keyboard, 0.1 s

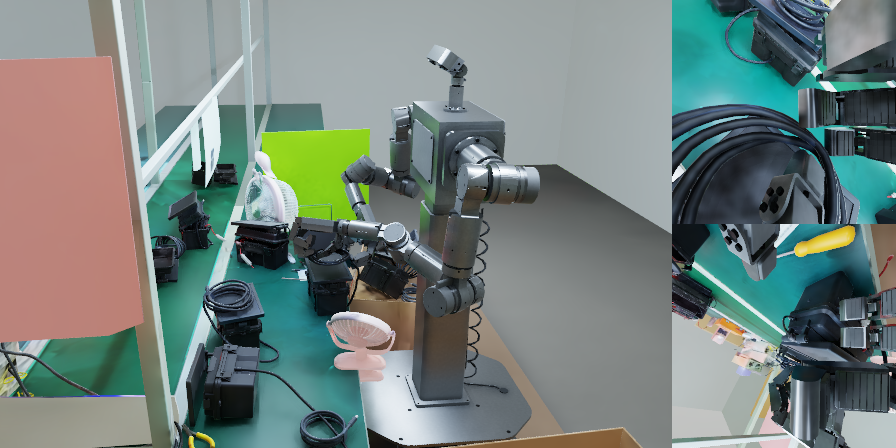R 16 786 1927, -88 35 -33, -33 4 94, 80, tips -59 -48 147, -82 -139 145, -60 -160 144, -6 -90 64. L -76 740 1742, -10 99 -7, -99 -9 7, 0, tips -58 96 114, -57 117 115, -22 94 84, -11 105 33. Camera 906, 0 34 94, 100 0 0

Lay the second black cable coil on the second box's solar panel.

L> a4 w13
